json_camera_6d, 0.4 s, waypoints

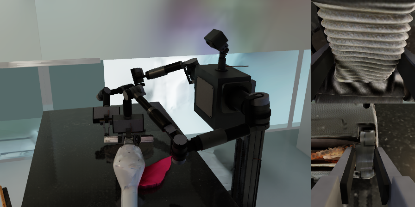R -268 164 1745, 9 82 -57, -99 3 -12, 16. L -138 195 1637, -2 80 60, -100 4 -9, 47. Base. Head 0 40. Camera 812, 0 -94 -34
{"right": {"position": [-0.268, 0.164, 1.745], "rotation": [0.078, -0.575, -0.815, -0.993, 0.030, -0.116], "gripper": 0.016}, "left": {"position": [-0.138, 0.195, 1.637], "rotation": [0.093, 0.596, -0.798, -0.995, 0.039, -0.087], "gripper": 0.047}, "base": [0.000, 0.000, 0.000], "head": [0.000, 0.699]}

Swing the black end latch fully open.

{"right": {"position": [-0.269, 0.164, 1.750], "rotation": [0.055, -0.643, -0.764, -0.994, 0.038, -0.103], "gripper": 0.010}, "left": {"position": [-0.137, 0.195, 1.638], "rotation": [0.090, 0.597, -0.797, -0.996, 0.040, -0.082], "gripper": 0.036}, "base": [0.000, 0.000, 0.000], "head": [0.000, 0.698]}
